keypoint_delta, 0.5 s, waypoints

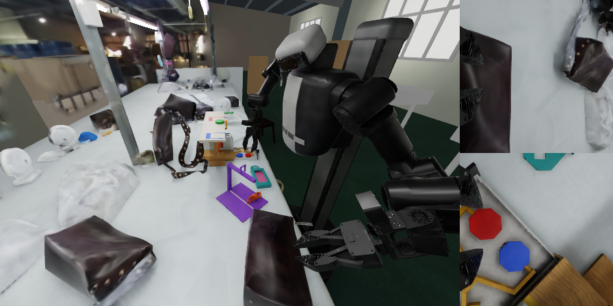R 126 615 1047, -20 95 -23, -76 0 65, 48. L 175 453 250, -80 57 18, 21 -3 98, 27. Camera 662, 0 52 86, 100 1 0

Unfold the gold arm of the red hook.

R500510492507501497493499495 L500500500499499496501499505
